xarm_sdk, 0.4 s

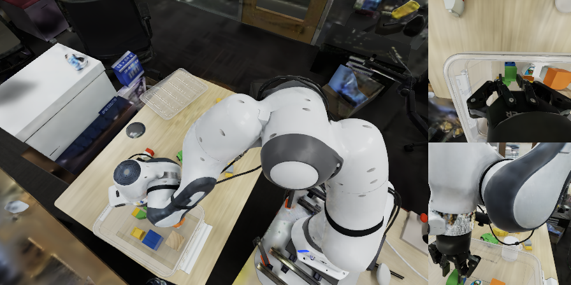R 550 274 66, 11 3 -99, -98 -18 -11, 44. Camera 203 311 939, 31 -40 -86, -79 -61 0
arm.set_servo_cartesian([550.5, 273.8, 66.1, -173.4, 0.4, -79.7])
arm.set_gripper_position(426)

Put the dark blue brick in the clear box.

arm.set_servo_cartesian([535.4, 237.4, 190.8, -173.8, 0.1, -82.6])
arm.set_gripper_position(506)
